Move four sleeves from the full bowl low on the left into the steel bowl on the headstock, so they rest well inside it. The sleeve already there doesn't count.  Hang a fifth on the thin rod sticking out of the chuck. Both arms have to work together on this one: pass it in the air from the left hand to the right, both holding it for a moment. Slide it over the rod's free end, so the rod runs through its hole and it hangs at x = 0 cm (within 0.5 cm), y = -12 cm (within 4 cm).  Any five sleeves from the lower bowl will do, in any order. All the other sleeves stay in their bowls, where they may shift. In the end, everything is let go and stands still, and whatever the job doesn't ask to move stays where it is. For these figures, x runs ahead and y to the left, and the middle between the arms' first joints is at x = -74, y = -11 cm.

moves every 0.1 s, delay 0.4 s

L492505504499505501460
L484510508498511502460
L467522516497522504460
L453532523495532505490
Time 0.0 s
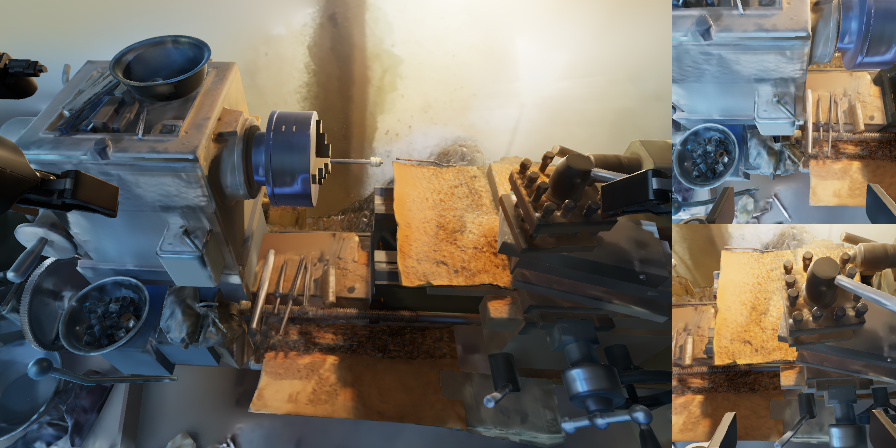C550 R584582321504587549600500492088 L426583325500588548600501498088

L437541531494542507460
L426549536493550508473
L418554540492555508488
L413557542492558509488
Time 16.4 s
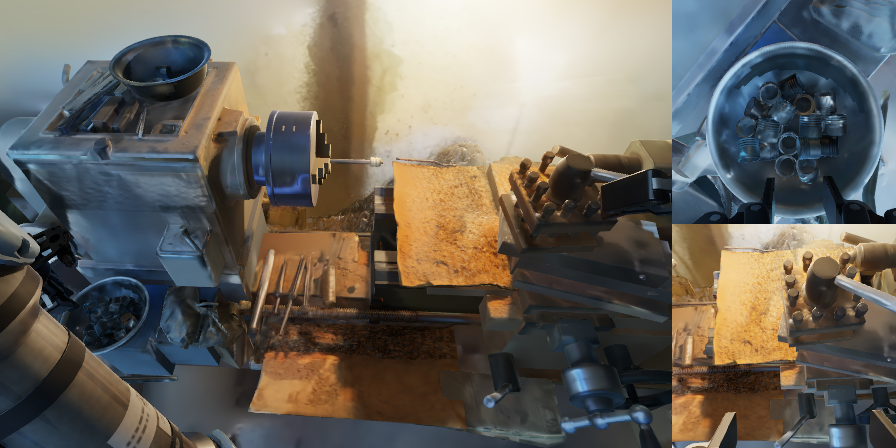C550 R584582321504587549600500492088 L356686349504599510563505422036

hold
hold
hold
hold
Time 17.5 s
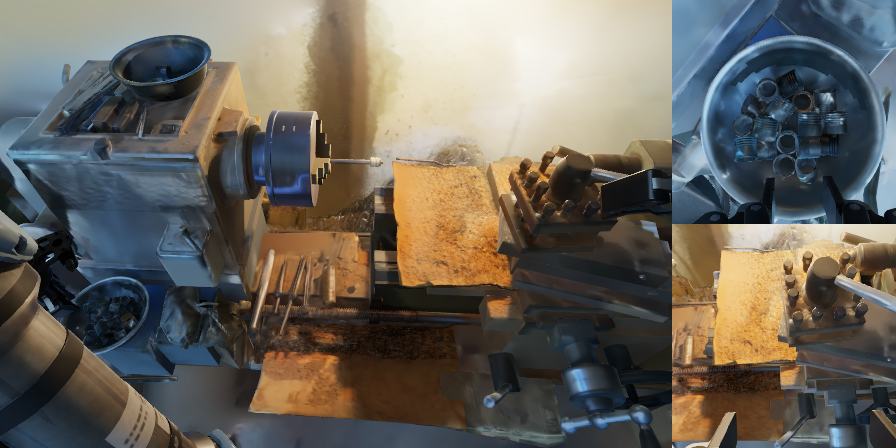C550 R584582321504587549600500492088 L357690348503600508564504423036

L505543499
L503534500
L502528500
L501523501
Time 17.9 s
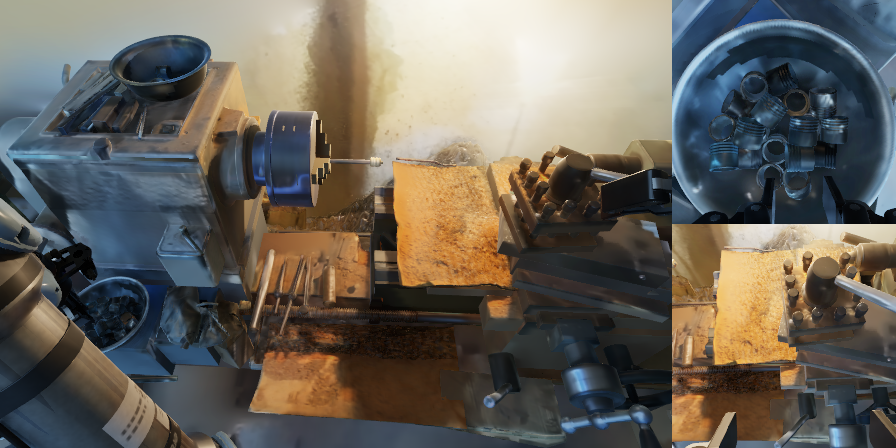C550 R584582321504587549600500492088 L359702347501600504568502426036

L501521501
L501515501
L501510501
L501505501
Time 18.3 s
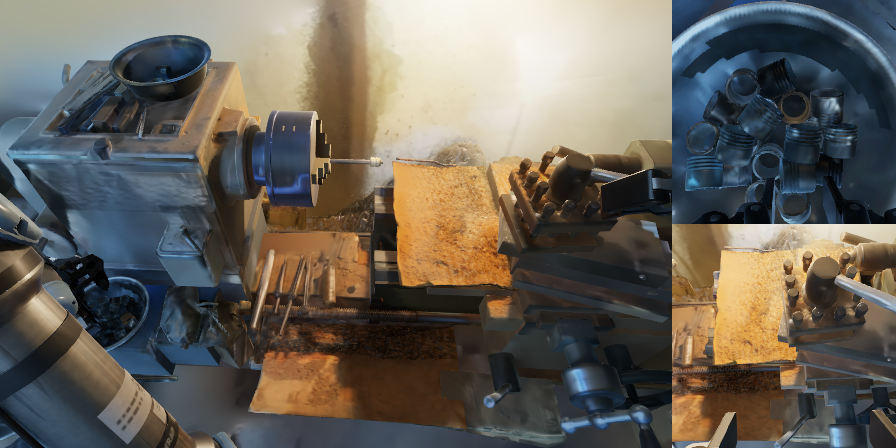C550 R584582321504587549600500492088 L360710347501600504568502427036

L500503500
L500501500
hold
hold
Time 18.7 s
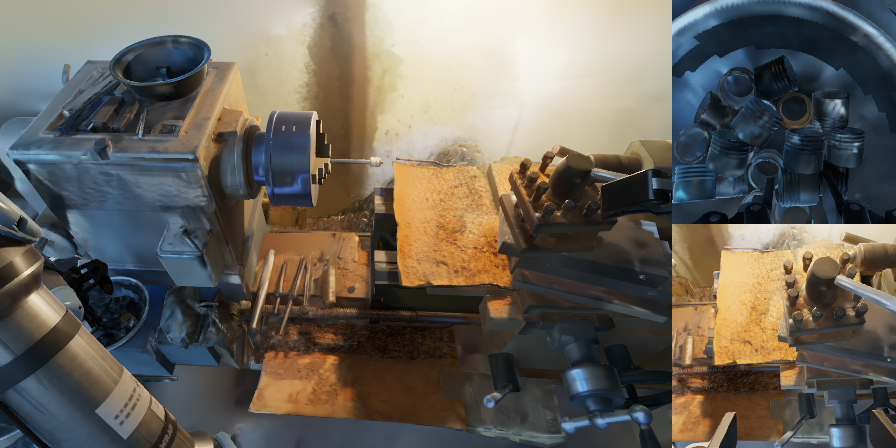C550 R584582321504587549600500492088 L360713347501600504568502427036

hold
hold
L500499500500500500464
L500499500500500500464
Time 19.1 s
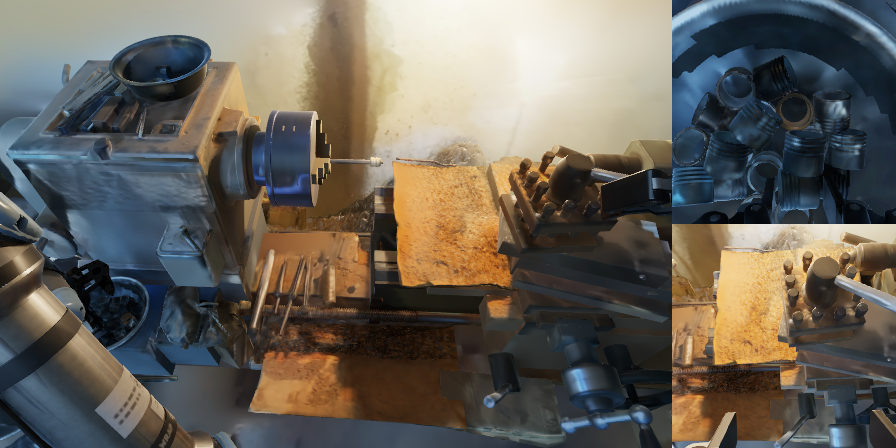C550 R584582321504587549600500492088 L360714347501600504568502427036

L500500500500500500464
hold
L500500500500500500474
L500500500500500500474
L500490500500500500474
